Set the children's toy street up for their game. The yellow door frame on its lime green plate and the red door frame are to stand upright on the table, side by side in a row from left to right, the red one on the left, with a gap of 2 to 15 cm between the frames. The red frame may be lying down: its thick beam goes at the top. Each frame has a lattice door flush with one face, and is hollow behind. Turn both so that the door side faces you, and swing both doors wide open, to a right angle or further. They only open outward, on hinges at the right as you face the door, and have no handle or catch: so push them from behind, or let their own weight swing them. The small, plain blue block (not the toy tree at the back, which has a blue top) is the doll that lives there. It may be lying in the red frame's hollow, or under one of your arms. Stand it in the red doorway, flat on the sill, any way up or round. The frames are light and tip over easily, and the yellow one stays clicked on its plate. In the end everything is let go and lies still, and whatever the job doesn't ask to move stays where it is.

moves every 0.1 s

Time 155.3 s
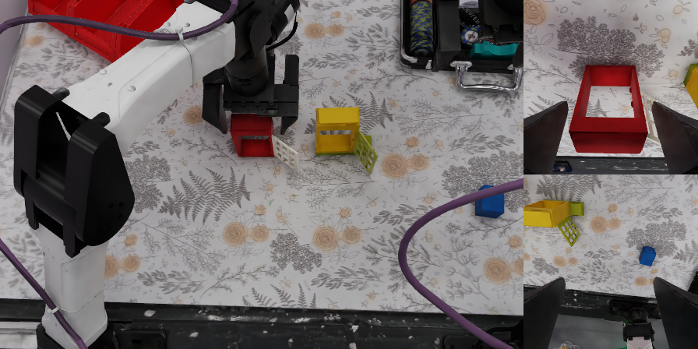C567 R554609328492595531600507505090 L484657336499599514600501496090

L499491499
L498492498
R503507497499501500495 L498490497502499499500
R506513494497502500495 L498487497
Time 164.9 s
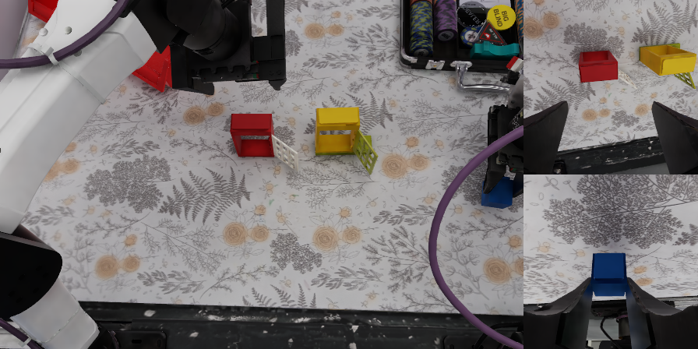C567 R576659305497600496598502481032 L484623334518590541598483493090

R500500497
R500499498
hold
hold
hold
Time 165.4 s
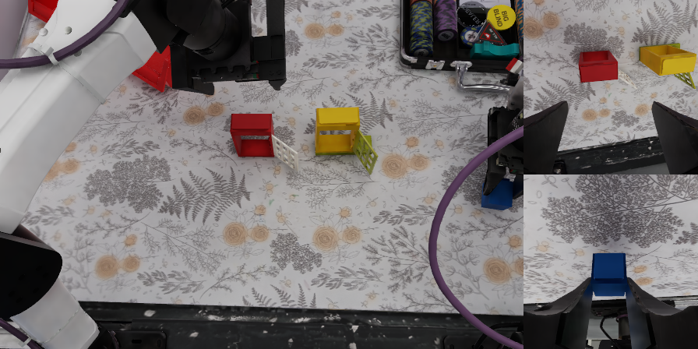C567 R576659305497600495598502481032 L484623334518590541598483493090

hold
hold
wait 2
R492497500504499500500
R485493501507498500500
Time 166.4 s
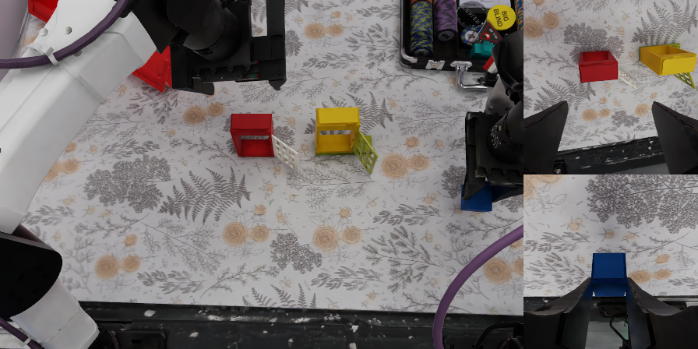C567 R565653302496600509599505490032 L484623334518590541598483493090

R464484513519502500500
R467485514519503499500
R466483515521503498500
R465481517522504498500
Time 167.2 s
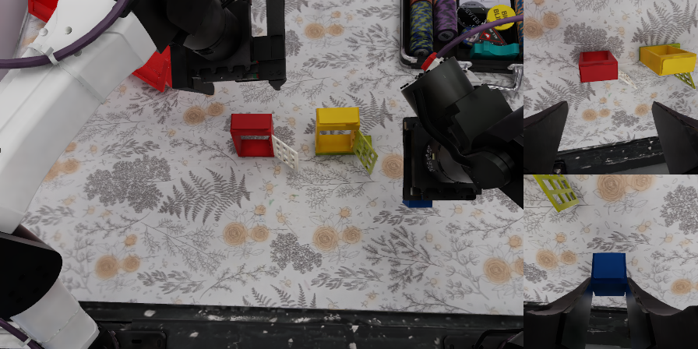C567 R542644301495592538600505501032 L484623334518590541598483493090

R463479523526505500500
R459477524528505502500
R462477525527505503500
R459480526528505503500
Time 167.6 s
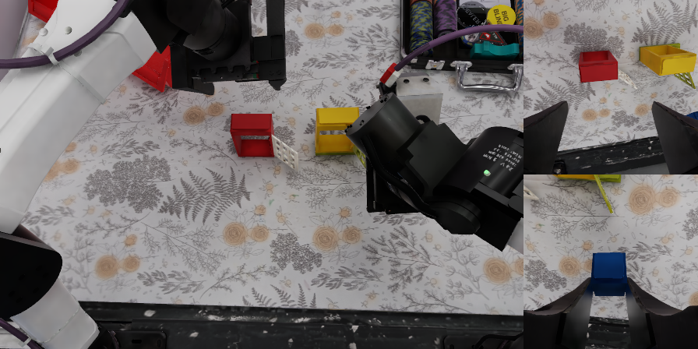C567 R530641301494584554600503507032 L484623334518590541598483493090

R457484527529505504500
R461487526526505503500
R457490524527505503500
R456492523527505503500
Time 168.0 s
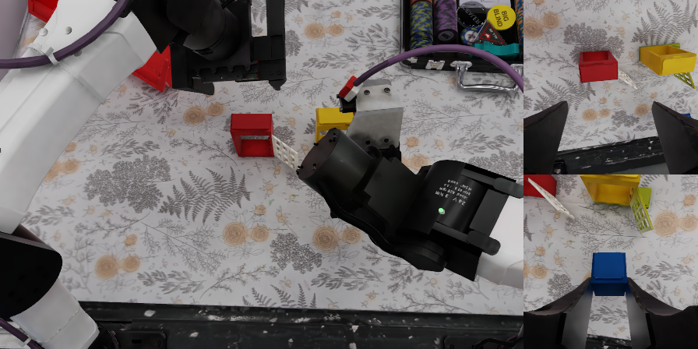C567 R520639302492574567599502511032 L484623334518590541598483493090

R462492523525505503500
R458492521526504504500
R456489521528504505500
R461489520526504505500
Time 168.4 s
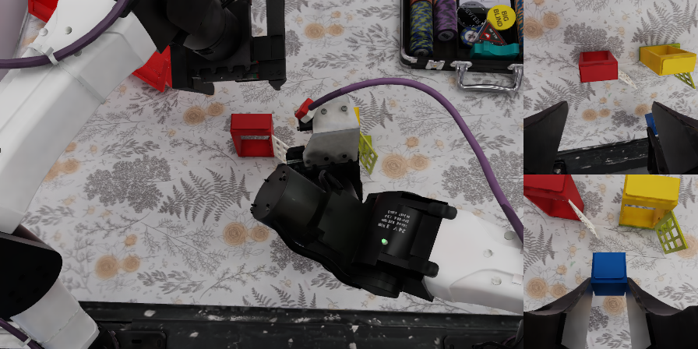C567 R508640304490561579599499513032 L484623334518590541598483493090

R458492518527503504500
R457493517528503504500
R465493517524504504500
R468502516523504503500
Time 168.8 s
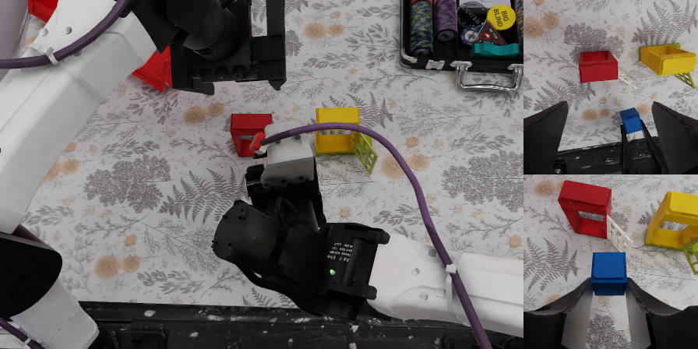C567 R495643306487544589599496517032 L484623334518590541598483493090

R469507514522503504500
R476505513519504504500
R476512513518504504500
R476512514518504506500
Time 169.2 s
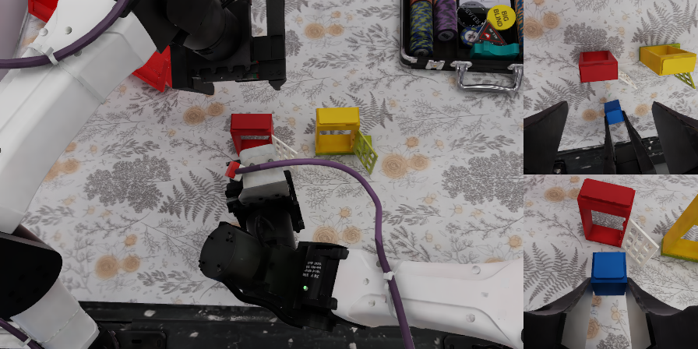C567 R488650308486532594598492518032 L484623334518590541598484493090

R480506512515505507500
R487511516512506505500
R493506519510508506500
R494506521509508507500
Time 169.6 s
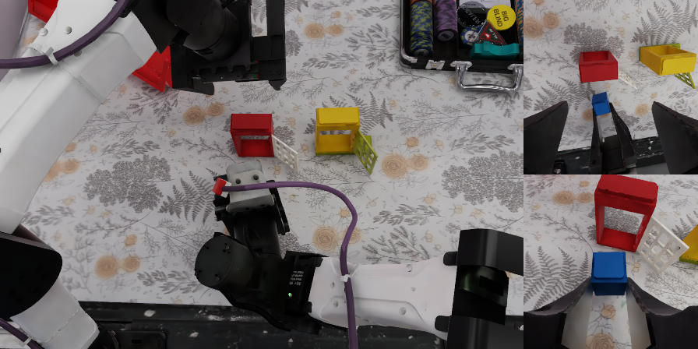C567 R483656310485525596598492518032 L484623334518590541598484493090

R497509521507508505500
R499506520507508505500
R499501519506508506500
R499498517506508506500
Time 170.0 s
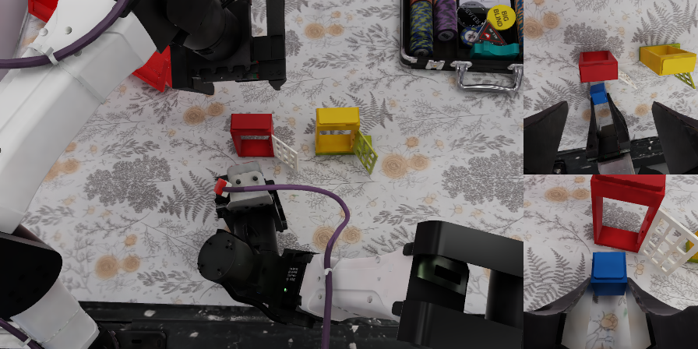C567 R483661313487523596598491515032 L484623334518590541598484493090

R499498516505508506500
R499497517505508505500
R498498517505508505500
R498497517505508505500
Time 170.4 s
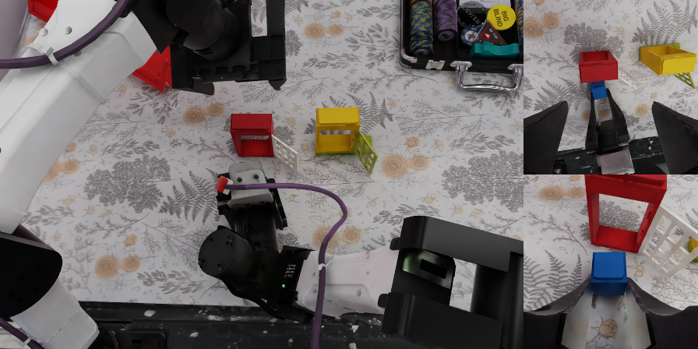C567 R483663314489523597599491514032 L484623334518590541598484493090

R498496515505507505500
R499493513505506505500
R498491512505506505500
R498491511505506505500
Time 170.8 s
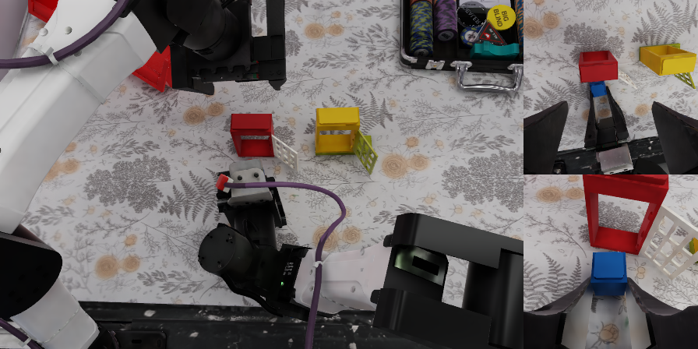C567 R483664315489522597599492513032 L484623334518590541598484493090

R499492511504506505500
R499492510504506505500
R499493509504505504500
R500495506503504503500
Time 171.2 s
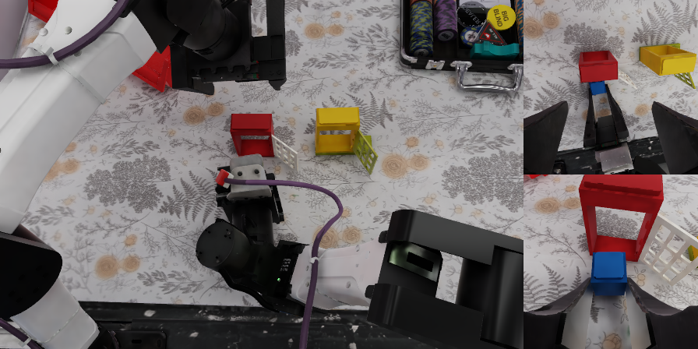C567 R483663318493519598599494508032 L484623334518590541598484493090

R500497502502502502500
hold
hold
hold
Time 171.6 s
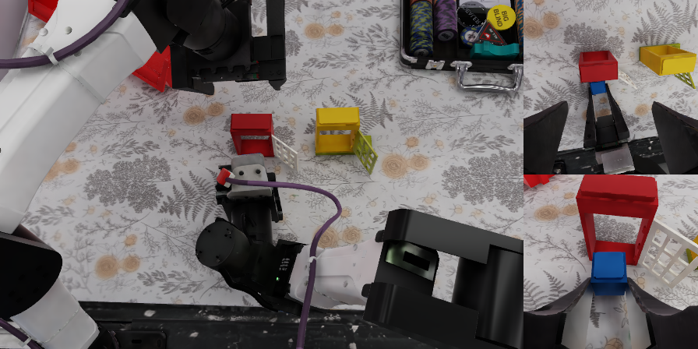C567 R483662318494517598600496506032 L484623334518590541598484493090

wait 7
R500501502499500499500
R501501504499501499500
R501501507499503500500
R500501510498505501500
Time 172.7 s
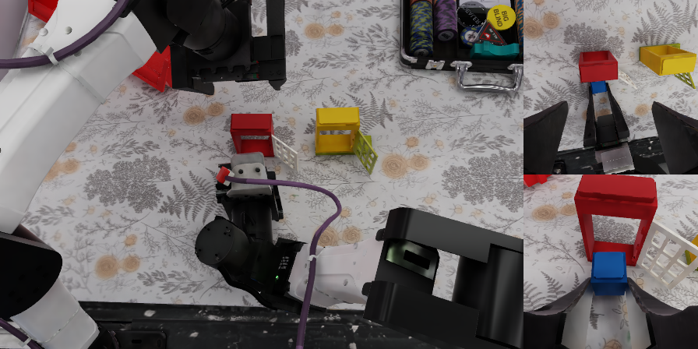C567 R483662319495518598600495506032 L484623334518590541598484493090

R500501515499506502500
R502503518499507502500
R505505520499507502500
R505505519500507502500
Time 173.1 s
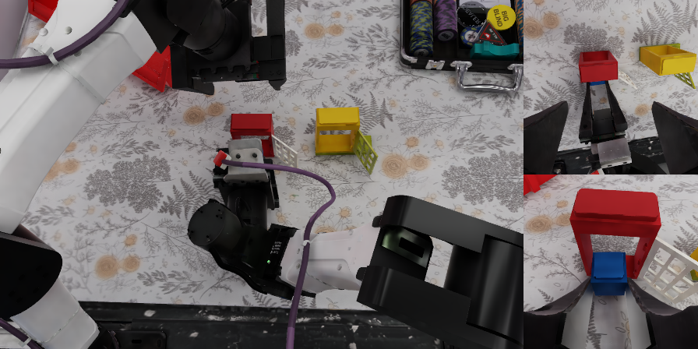C567 R483662324500519598600496501032 L484623334518590541598484493090

R503503513500506502500
R502502510500505503500
R502501509500504503500
R502501507500504502500
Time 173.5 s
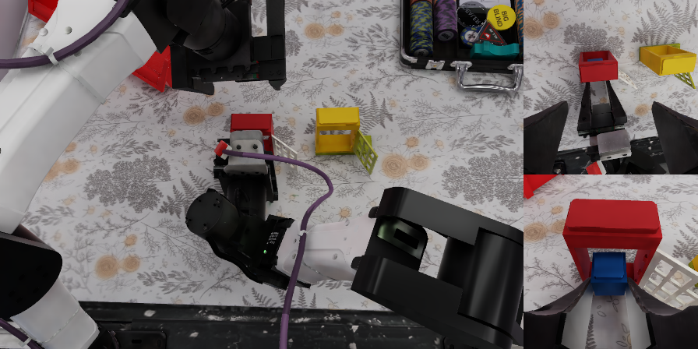C567 R483662327503519598600497498032 L484623334518590541598484493090

R503502509501504502500
R502503508501504502500
R502505507500503502500
R502504507501503502500
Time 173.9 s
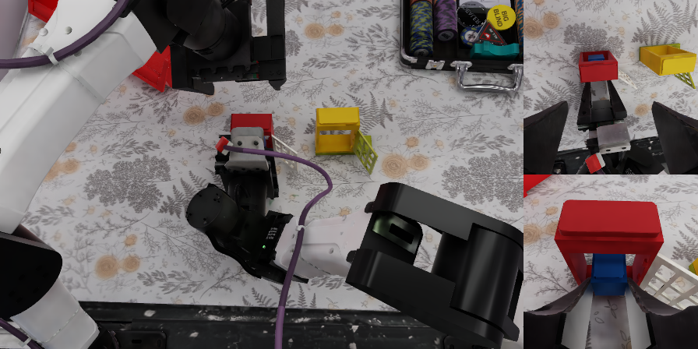C567 R484663329504519598600497496032 L484623334518590541598484493090

R500502504501503503500
R499503502501502502500
R499503501
R499503501
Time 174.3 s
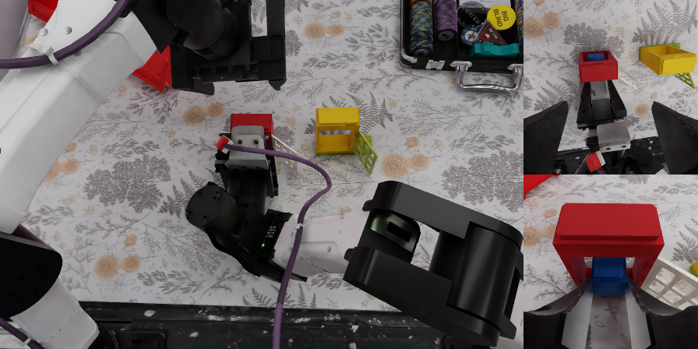C567 R484664329505518598600497495032 L484623334518590541598484493090

R499503501
R499503501
R500502500
R500503500
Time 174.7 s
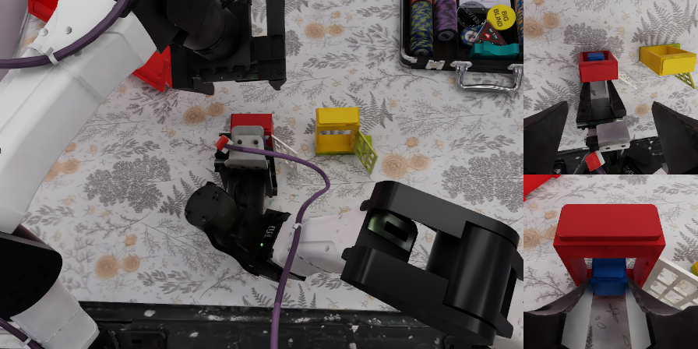C567 R484664330506518598600498494032 L484623334518590541598484493090

R500502499
R500502499
R500502499
R500502499
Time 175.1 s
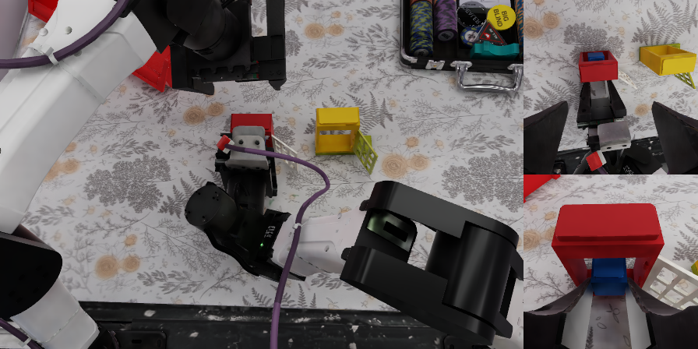C567 R484664330506517598600499494032 L484623334518590541598484493090

R500502499
R500502499
hold
R500502499499499499514
R500502499499499499506
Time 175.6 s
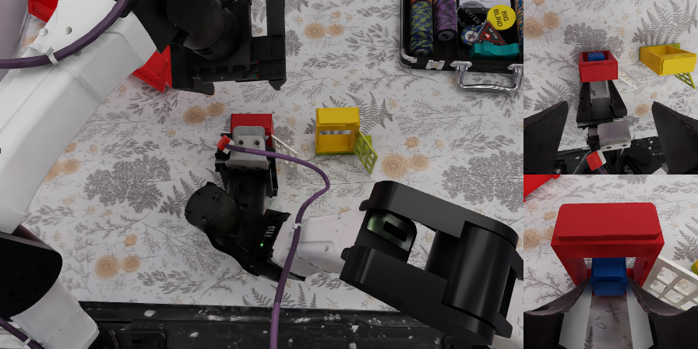C567 R484664330506518598600499494038 L484623334518590541598484493090

hold
R499498500500499501495
R498497500
R499497500
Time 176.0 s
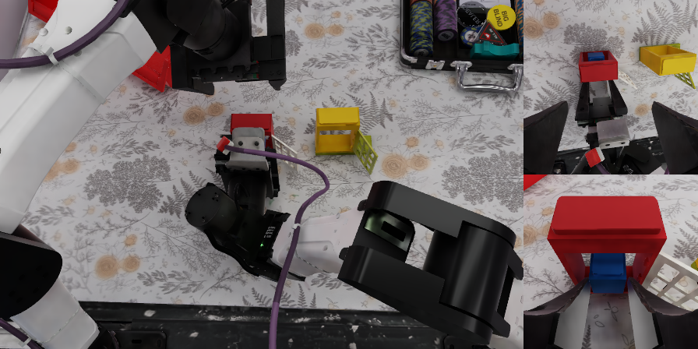C567 R484665330506518598600497494038 L484623334518590541598484493090

R499497500
R497497496500499501500
R495496491500498501500
R495495487500497501500
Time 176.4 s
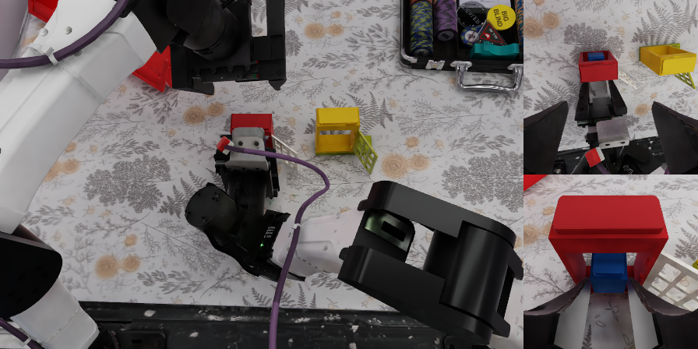C567 R484665329506519598600498495038 L484623334518590541598484493090

R497494485500496500500
R498493481500496500500
R499488479500495500500
R497481473501494502500
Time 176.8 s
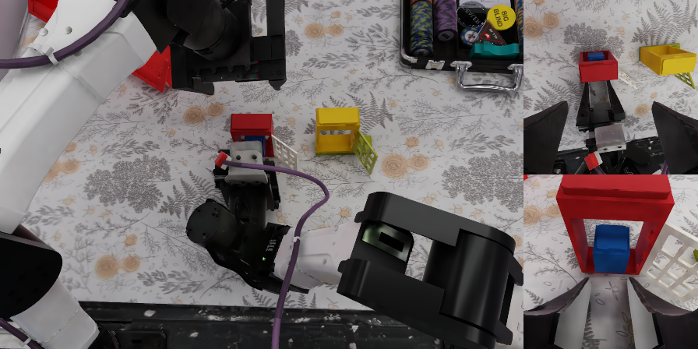C567 R483667325503520598600495498038 L484623334518590541598484493090

R497477466501492502500
R499479469501493502500
R502481475501494502500
R503480485501498502500
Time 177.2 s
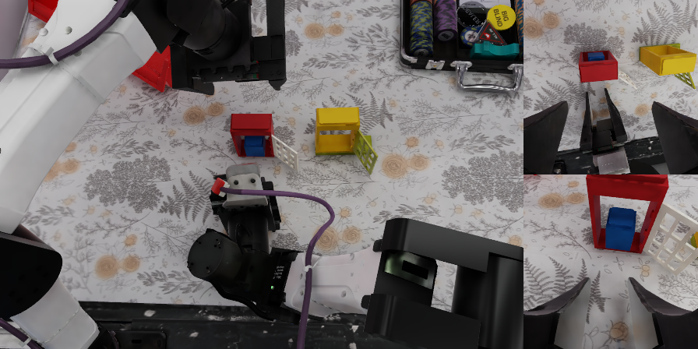C567 R482664315494520598600495508038 L484623334518590541598484493090

R503479490
R501470487
R501463483
R501462482
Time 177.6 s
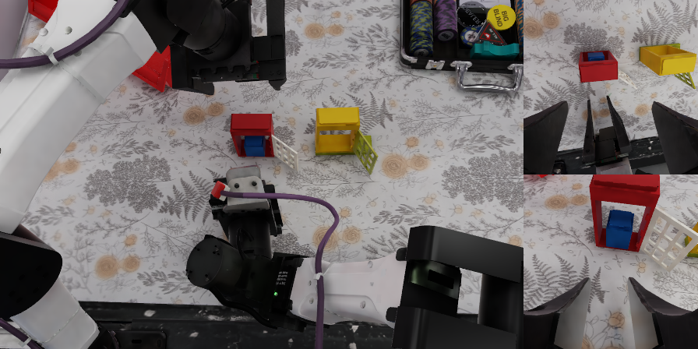C567 R482659310491521597599495510038 L484623334518590541598484493090

R502464486502502502500
R504473493502504501500
R505482498502504500500
R505485501502504501500
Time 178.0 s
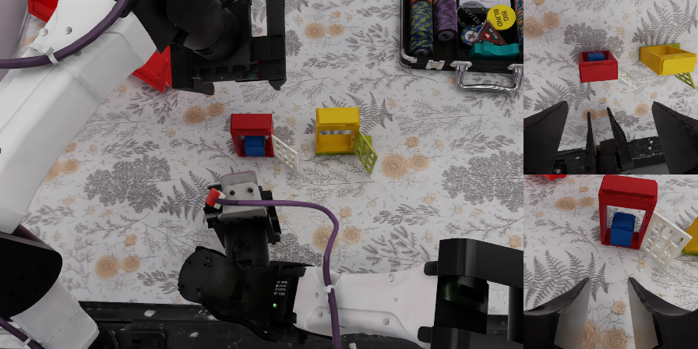C567 R481655307490522597599495511038 L484623334518590541598484493090

R503484501503504502500
R502483502503504502500
R502483502503504503500
R501484501503503503500
